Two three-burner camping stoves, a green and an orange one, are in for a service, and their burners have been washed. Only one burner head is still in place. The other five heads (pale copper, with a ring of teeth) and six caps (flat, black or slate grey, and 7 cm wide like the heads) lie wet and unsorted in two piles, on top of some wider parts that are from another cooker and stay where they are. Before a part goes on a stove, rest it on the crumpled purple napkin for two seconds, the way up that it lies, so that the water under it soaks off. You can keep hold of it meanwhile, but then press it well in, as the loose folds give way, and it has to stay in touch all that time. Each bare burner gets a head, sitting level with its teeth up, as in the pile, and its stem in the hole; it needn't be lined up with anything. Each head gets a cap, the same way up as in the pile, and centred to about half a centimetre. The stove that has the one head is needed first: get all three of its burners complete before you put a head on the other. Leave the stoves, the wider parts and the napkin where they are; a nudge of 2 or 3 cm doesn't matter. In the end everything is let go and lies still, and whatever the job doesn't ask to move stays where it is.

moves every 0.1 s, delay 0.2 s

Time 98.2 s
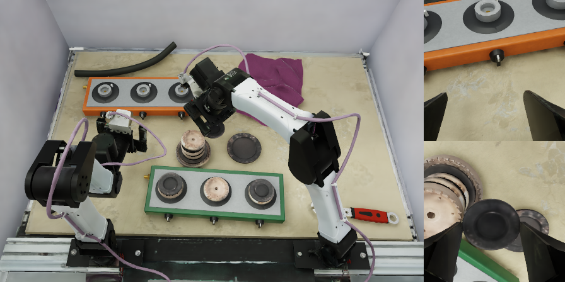C561 R500720389476593527574500567068 L435727393514522596599506484089

R531477528507510507490
R531479529507511506490
R532482529507511505490
R533484528506512505490
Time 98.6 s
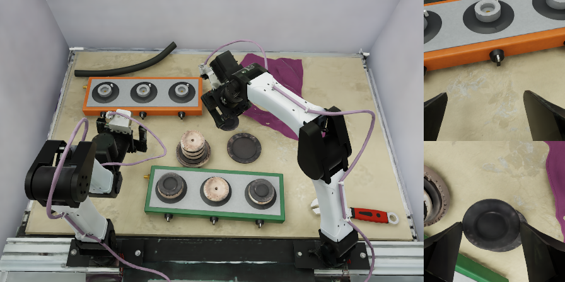C561 R511722397478593531581500558068 L435727393514522596599506484089

R530483532508512506490
R526481537511512507490
R517481531510509507490
R515483532511509507490
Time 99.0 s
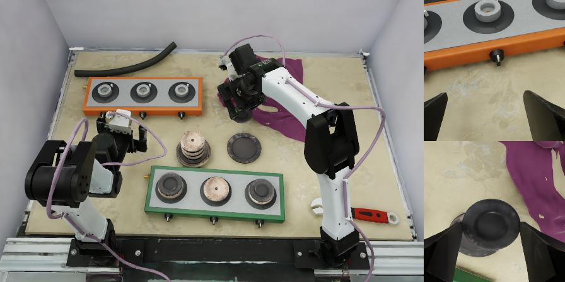C561 R522723406481592535588499548068 L435727393514522596599506484089

R516485534511509506490
R513486530510508506490
R521492531507510505490
R527497530505511504490
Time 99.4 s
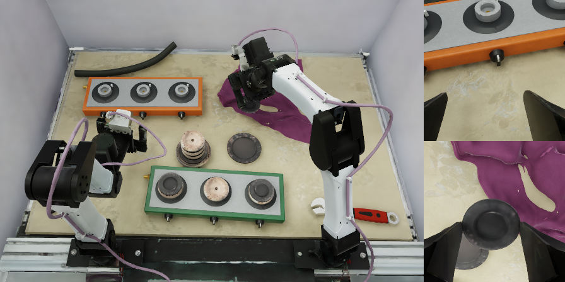C561 R529722414481588544591499541068 L435727393514522596599506484089

R520496524504509503490
R522494527505509503490
R523488531507509503490
R515483528508507504490
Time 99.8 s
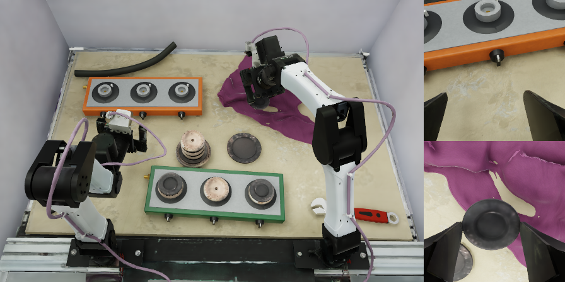C561 R538726420485588545594499533068 L435727393514522596599506484089

R519489529507507504490
R520496528506507503490
R512505521504504503490
R506509513503502502490
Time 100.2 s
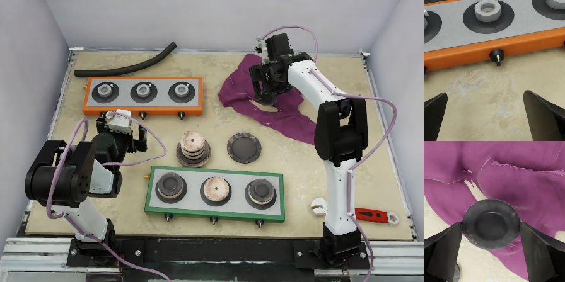C561 R545728425488588547596499527068 L435727393514522596599506484089

R499508506502501502490
R495501504503500502490
R495502501502500502490
R495504499500500501490
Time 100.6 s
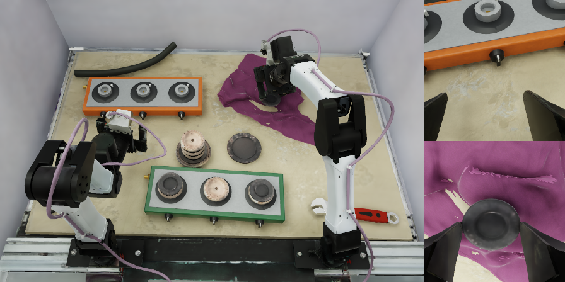C561 R549734428489588546597499524068 L435727393514522596599506484089

R495505497
R495503497
R496503496500500501490
R496504495498500501490
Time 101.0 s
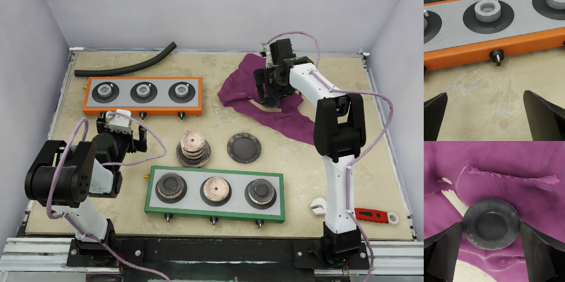C561 R549736427489588546597499524068 L435727393514522596599506484089

R496505493
R496507492497500500490
R496508491497500500490
R497508492497500500490
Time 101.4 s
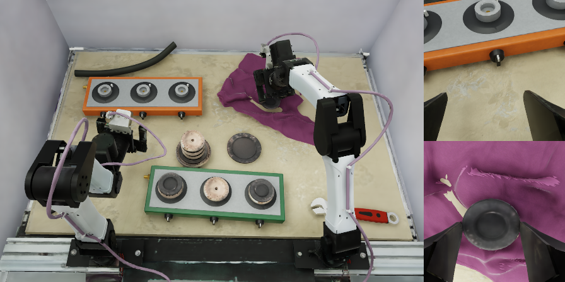C561 R549737428489588546597499524068 L435727393514522596599506484089

R497507492497500500490
R497507492496500500490
R497507492496500500490
R497507491496500501490
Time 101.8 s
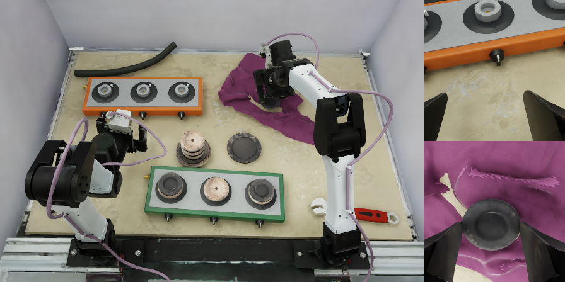C561 R549737428489588546597499524068 L435727393514522596599506484089

R497507492496500500490
R498507492497500500490
R498507492497500500490
R498507492497500500490
R498506492497500500490
R498506492497500500490
R498506492497500500490
R498507492497500500490
R498506492497500500490
R498506492497500500490
R498506492497500500490
R498506492497500501490
R498506492497500501490
R498506492497500501490
R498506492497500501490
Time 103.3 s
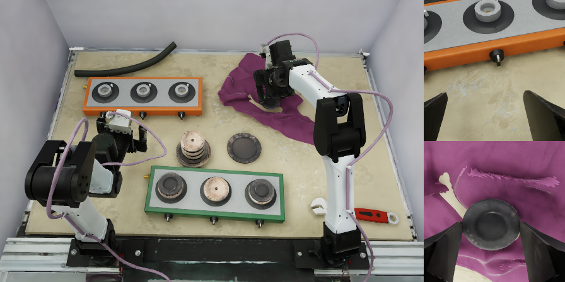C561 R549737428490588546597499524068 L435727393514522596599506484089

R498506492497500501490
R498506492497500501490
R498507492497500501490
R498506492497500501490
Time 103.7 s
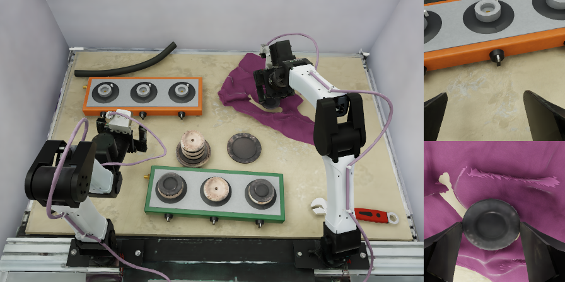C561 R549737428490588546597499524068 L435727393514522596599506484089

R498506492497500501490
R498506492496500501490
R498506492496500501490
R498506492497500501490
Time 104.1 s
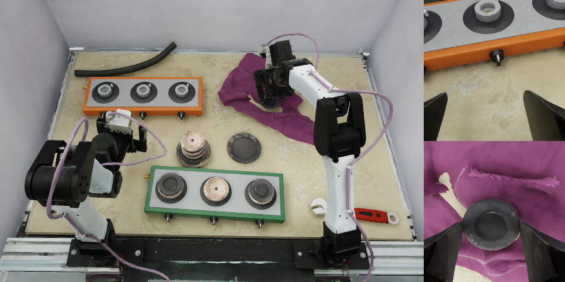C561 R549737428490588546597499524068 L435727393514522596599506484089

R498506492497500500490
R498506492497500500490
R498506492497500501490
R498506492497500501490
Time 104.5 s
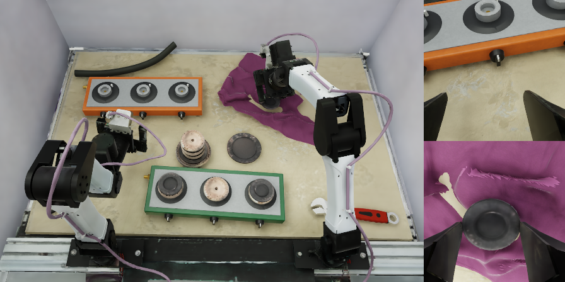C561 R549737428490588546597499524068 L435727393514522596599506484089

R496489499500500501490
R495471506503500502490
R494456509505500503490
R493441512506500503490
R495449507504500502490
R498461500501500502490
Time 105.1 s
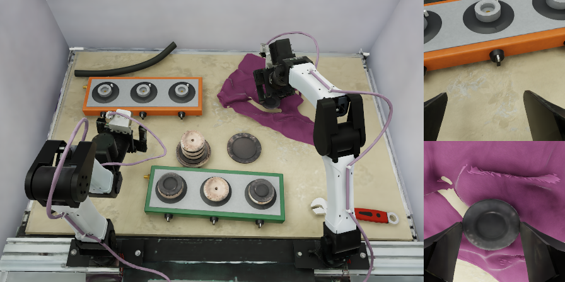C561 R549735427490589544597499524068 L435727393514522596599506484089

R501476494499500501490
R502483492498500501490
R500480500
R498478506505500502490
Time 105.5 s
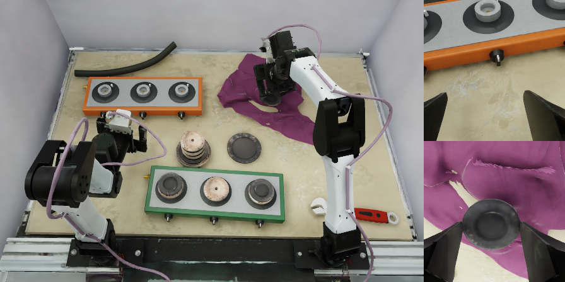C561 R549730425490591540597499524068 L435727393514522596599506484089

R498476510507501502490
R497476511507501502490
R496469510507501503490
R496462509507500502490
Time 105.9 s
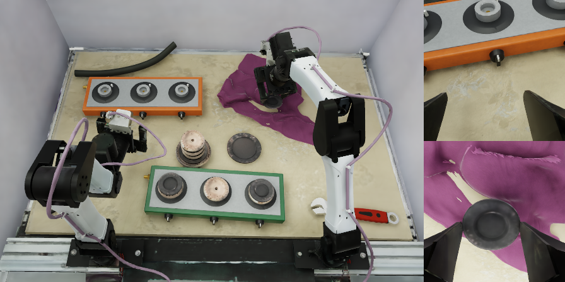C561 R549730423491592537597500524068 L435727393514522596599506484089

R489459499510498503490
R482459488512495504490
R477463475516493505490
R473458474522491507490
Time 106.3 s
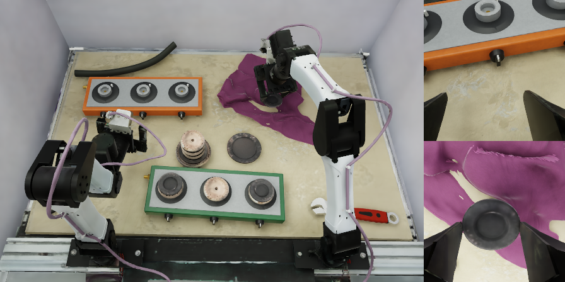C561 R548729421491593537597500525068 L435727393514522596599506484089

R470453482528490510490
R469452490531489512490
R468456493529489512490
R468460491526488511490
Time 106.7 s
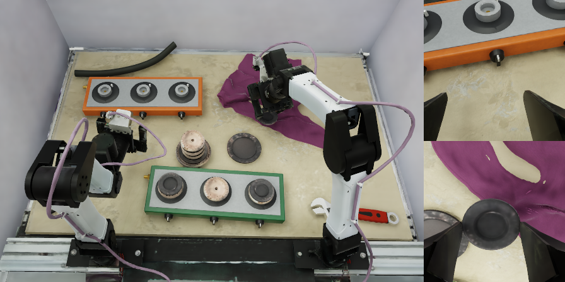C561 R542728405486591540594500533068 L435727393514522596599506484089

R468462489521486509490
R468463487518485508490
R469463484515485507490
R469466481514485506490
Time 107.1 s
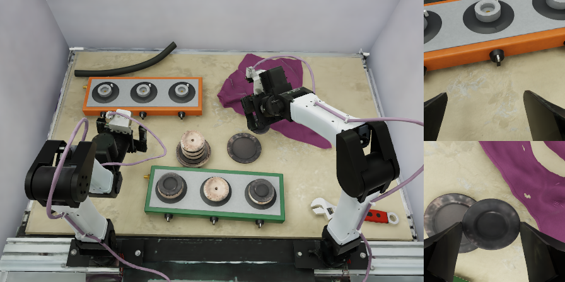C561 R534726396476584548590501543068 L435727393514522596599506484089

R470468478512484506490
R470469476511484506490
R471470476508484504490
R471471475505484502490
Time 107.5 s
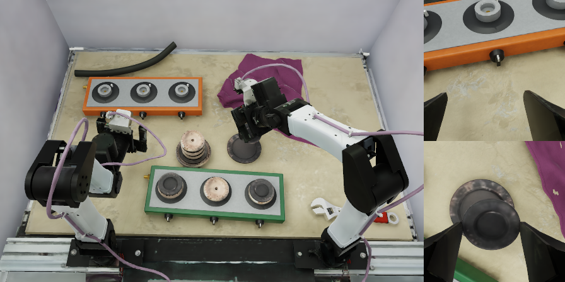C561 R526724386467582546583502555068 L435727393514522596599506484089

R471474473503484500490
R473475470501484498490
R473472471502485499490
R472469472503486500490
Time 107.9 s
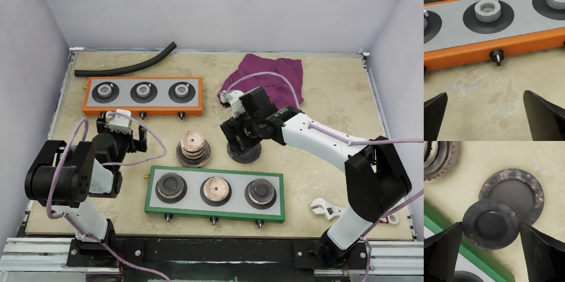C561 R519723375463584539574502567068 L435727393514522596599506484089

R472470473503486501490
R473471472503487501490
R473470473504488502490
R473471473505489502490
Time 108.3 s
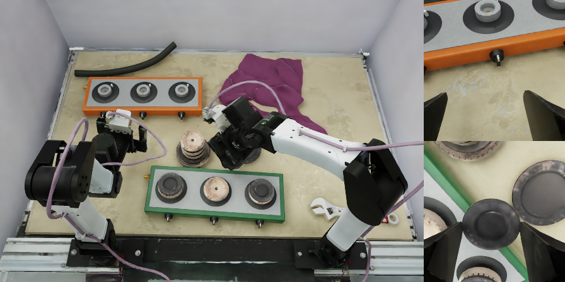C561 R511723363462588528564503577068 L435727393514522596599506484089

R474473474505491503490
R476473478506493504490
R480474486506496505490
R482476492506498506490
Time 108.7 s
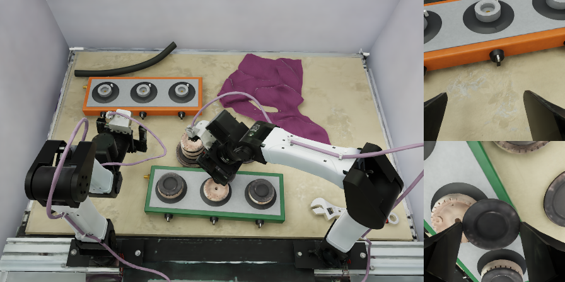C561 R504722351462590520552502585068 L435727393514522596599506484089

R483478497506500507490
R484480499506500507490
R485481502506501507490
R488483504505501507490
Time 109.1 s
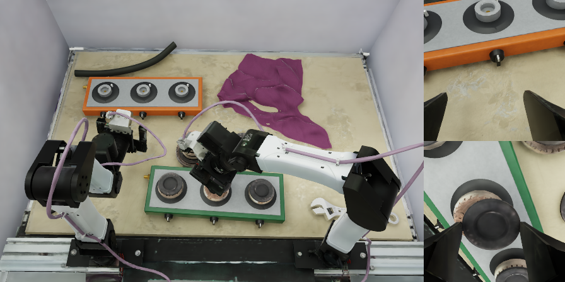C561 R501722345463591519548502588068 L435727393514522596599506484089

R491486505505502506490
R492488504504502505490
R493490503504502505490
R494493502503501504490
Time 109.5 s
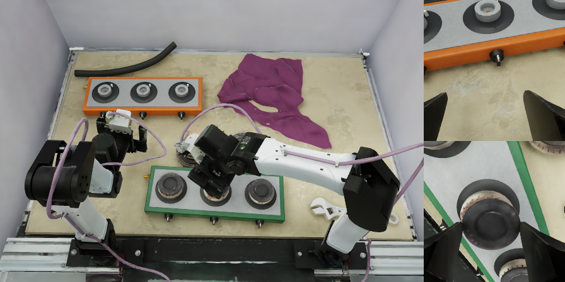C561 R500722343463591519548501588068 L435727393514522596599506484089

R495493503503501504490
R495492505504501504490
R494491505504501505490
R494490505504501505490
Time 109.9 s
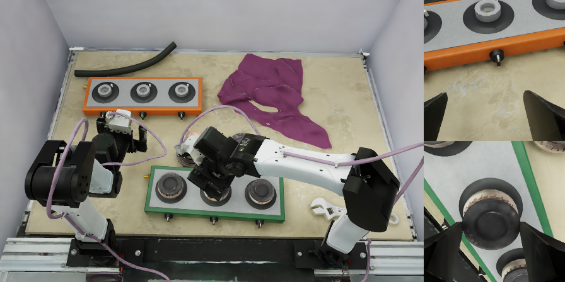C561 R500723342463591518548502588068 L435727393514522596599506484089

R494490506504501505490
R493489507504501505490
R493489506504501505490
R495490505503501504490
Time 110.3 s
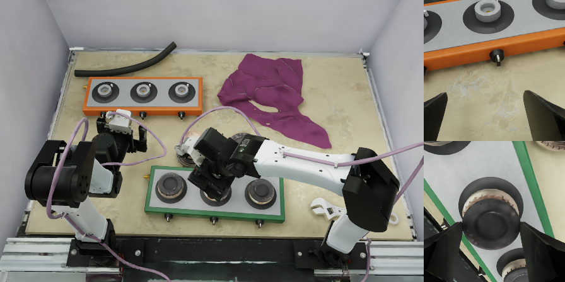C561 R500723342464591518548501588068 L435727393514522596599506484089

R496490503503501504490
R498492502502501503490
R499494501
hold
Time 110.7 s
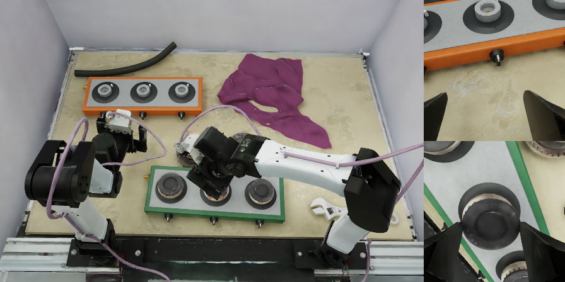C561 R499721343461590521549500587068 L435727393514522596599506484089

R501502499
R501503499
R501503499
R501503499
R501503499
R501503499
R501502499
R501502500
R501502500
R502505498
R503507496
R503509495
R501504497
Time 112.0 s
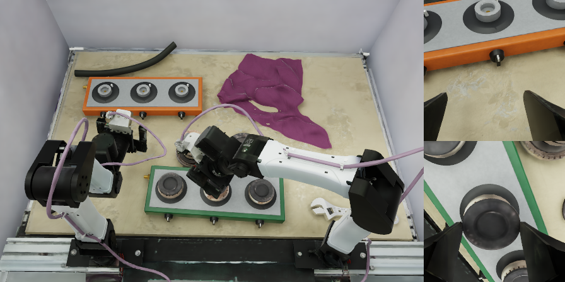C561 R499720343460589522549500587068 L435727393514522596599506484089

R498502500
R496502502
R496503502
R497501502
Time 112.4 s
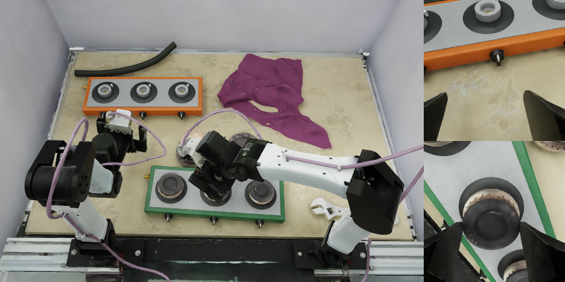C561 R500724342462590521549500587068 L435727393514522596599506484089

R497499502
R498499501
R498499501
R498499501
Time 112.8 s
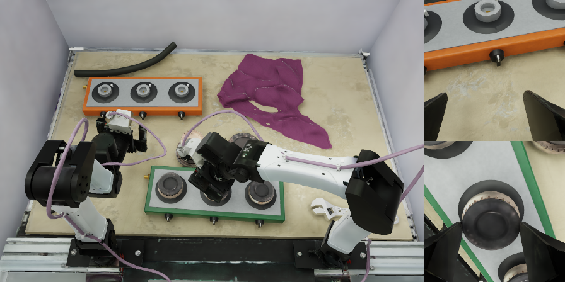C561 R500724342461589522549500587068 L435727393514522596599506484089

R498499501
hold
hold
hold
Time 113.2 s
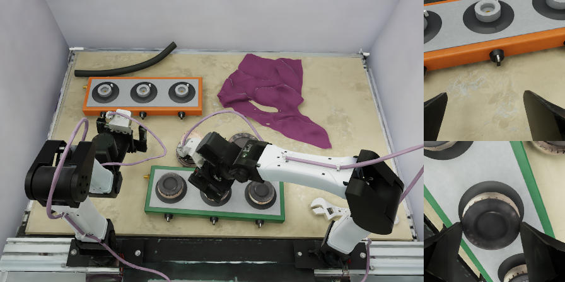C561 R500724342460589522549500587068 L435727393514522596599506484089

hold
R500500500500499500520 L500493500499501500500
R500500500500499500520 L500486500498502501500
R500493500500500501517 L504474500496505501500
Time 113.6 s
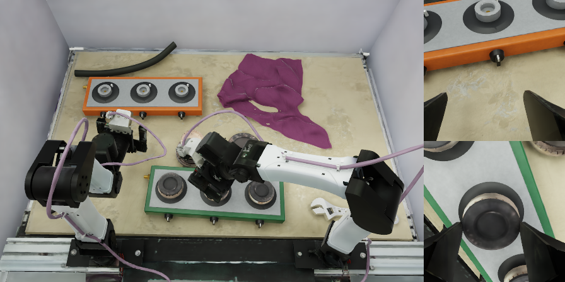C561 R500724342460589522549500587069 L435727393514523596599506484089

R501486500501501501500 L507463501494507502500
R504474501502504503500 L517469499490510503500
R508462502503507505500 L527483493485512504500
R519461505505510506500 L537502486480513504500
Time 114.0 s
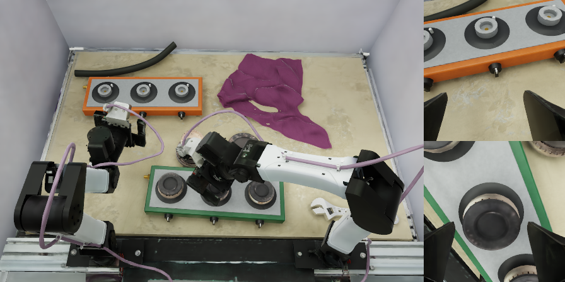C561 R499724342460589523549500587087 L436716394517520596598506481089

R529467509505511507500 L543511483478514505500
R539479512505512507500 L542508483479513505500
R548495512504512504500 L539500485482512506500
R549501514503512503500 L537496486484511506500
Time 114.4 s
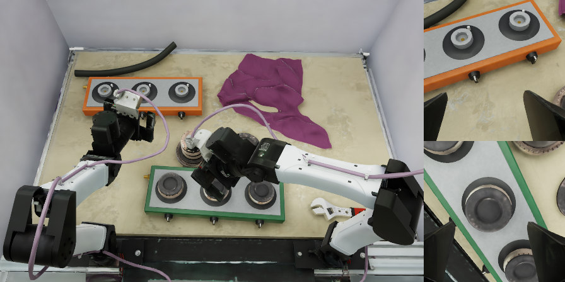C561 R503713343454584530555500584087 L447711392529532590595506468089

R543499515504510504500 L537494486485511506500
R534497514504507505500 L536496486485510506500
R526496512503504504500 L536498486485510506500
R514498507502500502500 L537503487485509506500
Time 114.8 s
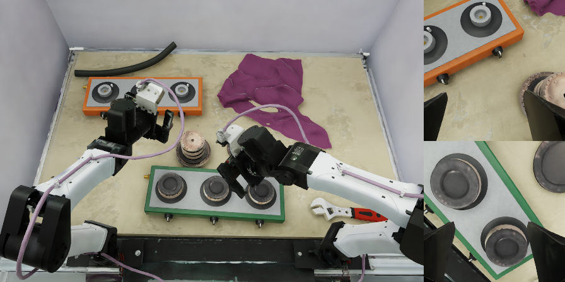C561 R519713346456581539566500575087 L461707390539544581589504455089

R505500504 L537508486485509506500
R500502501 L535508486486507505500
L531506488488505504500
L524504490490503503500
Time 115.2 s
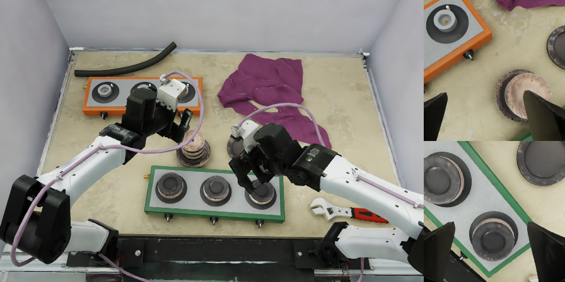C561 R524712348455579542569500573087 L474705387546554570582503443089

L519506492493501502500
R501501502 L514508492495500501500
R501501502 L512509493497500500500
L509507495
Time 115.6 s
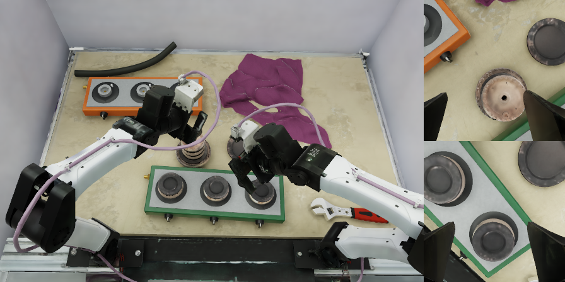C561 R523711348454579542568500574087 L482706384549560563579501438089

L505509496
L503511496497499500500
L501514496497498501500
L501517494496499502500
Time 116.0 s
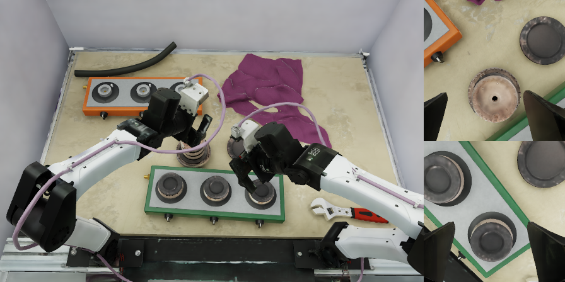C561 R524711348454578541567500574087 L485707382550560562578500438089

L501518493496499502500
L500516494496499502500
L499512496497498501500
L499510498498498501500
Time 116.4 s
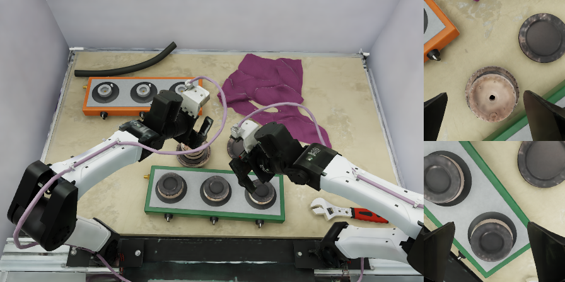C561 R524712348454579541567500574087 L485709381549562562578500438089

L500510498
L500509497
L500509497
L500508498
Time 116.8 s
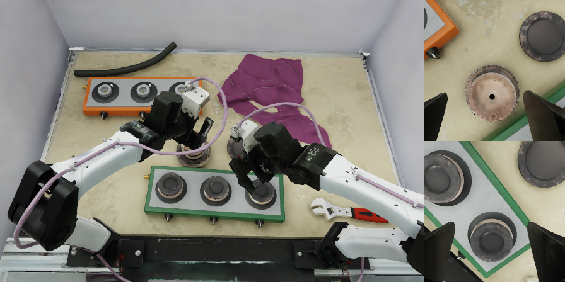C561 R524712348454579541567500574087 L485709381548562562579500438089

L500505499
hold
hold
hold
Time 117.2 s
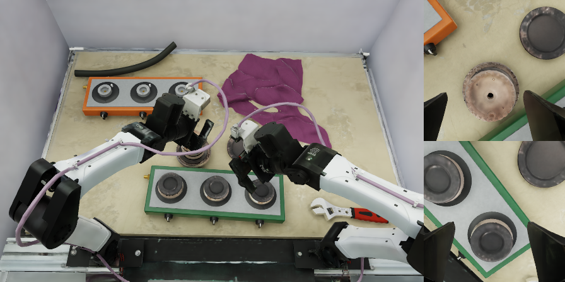C561 R524712348454579541567500574087 L485712380547564561579500439089

hold
L500504499
L500507499
L500511499
L501512499
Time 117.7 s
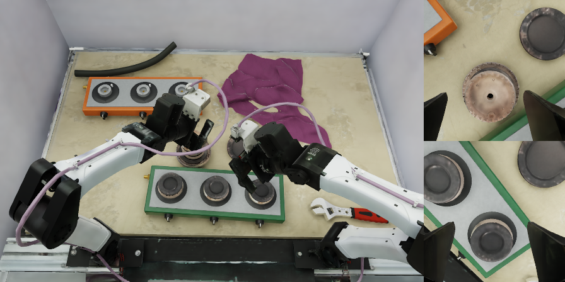C561 R524712348454579541567500574087 L485712380547563561579500439089

L501508500
L501507501
L502505501
L502506501
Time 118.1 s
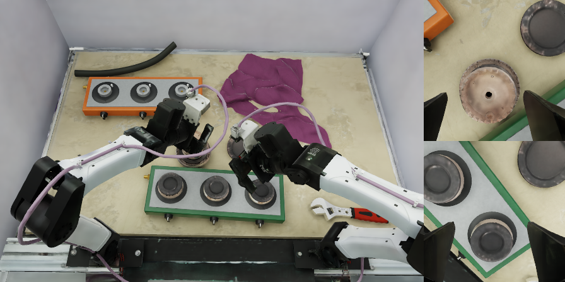C561 R524712348454579541567500574087 L485716379547564561579500439089

L501509500
L501509500
L501507501
L501504501
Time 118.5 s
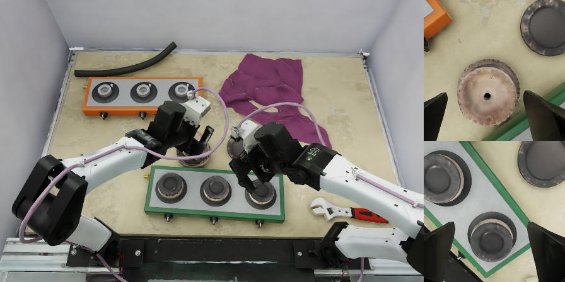C561 R524712348454579541567500574087 L485718379547564561579500439089

L501501502
hold
hold
hold
